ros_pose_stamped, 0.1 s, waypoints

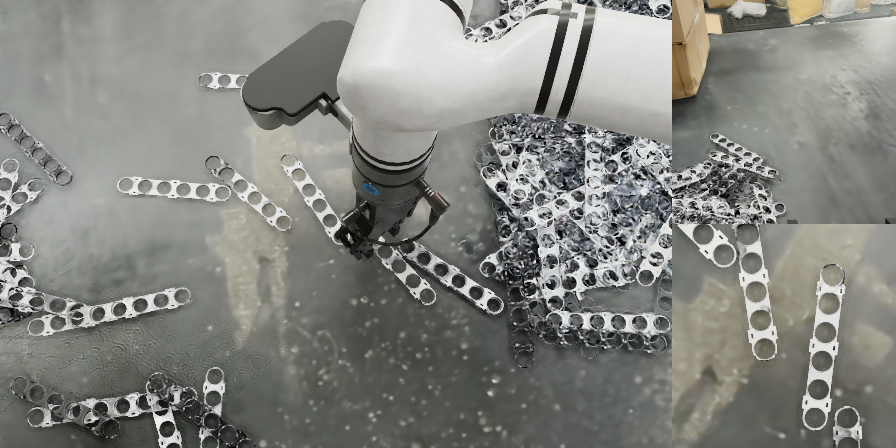R 353 -38 25, 0 -1 -100, 48 -88 0, 29. L 521 320 158, 78 -21 -59, -27 -96 0, 62. Camera 131 54 675, 35 -8 -93, -22 -98 0
right_pose: {position: {x: 0.3526, y: -0.0377, z: 0.0247}, orientation: {x: 0.969, y: 0.247, z: -0.001, w: 0.003}}
right_gripper: {position: 0.0290}
left_pose: {position: {x: 0.5210, y: 0.3199, z: 0.1580}, orientation: {x: 0.883, y: -0.121, z: 0.449, w: 0.060}}
left_gripper: {position: 0.0620}

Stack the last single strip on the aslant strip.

right_pose: {position: {x: 0.3518, y: -0.0361, z: 0.0241}, orientation: {x: 0.969, y: 0.247, z: -0.002, w: 0.001}}
right_gripper: {position: 0.0293}
